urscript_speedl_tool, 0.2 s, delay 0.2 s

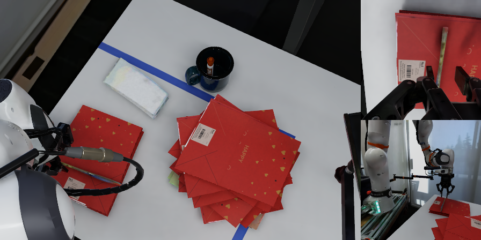R -287 1172 403, 19 98 -7, 35 0 94, 36. Camera 1251, 0 91 40, 100 0 0

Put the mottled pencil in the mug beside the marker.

speedl(in_tool([0.006, -0.001, 0.038, 0.00, 0.00, 0.00]), a=5)
rq_move(152)
